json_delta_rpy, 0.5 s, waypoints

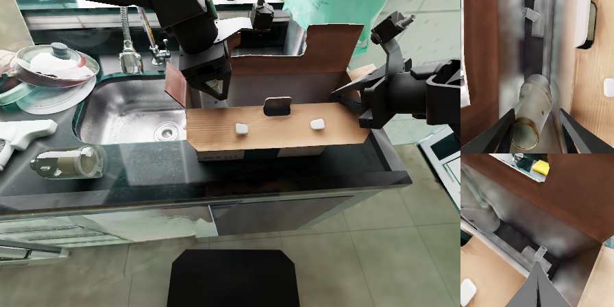R 494 -173 217, 59 48 -65, 64 -76 1, 0. L 508 43 229, 5 -30 -95, -99 -11 -2, 49. Base. Camera 217 25 491, 49 0 -87, 1 -100 1

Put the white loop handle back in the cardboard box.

{"right": {"position": {"x": -1.0, "y": -1.9, "z": -4.8}, "rotation": {"roll": -0.5, "pitch": 1.1, "yaw": -0.3}}, "left": {"position": {"x": -11.3, "y": 0.4, "z": 43.8}, "rotation": {"roll": 1.5, "pitch": 2.3, "yaw": -1.0}}, "base": {"forward": -0.2, "left": 0.0, "turn_left": 0.0}}
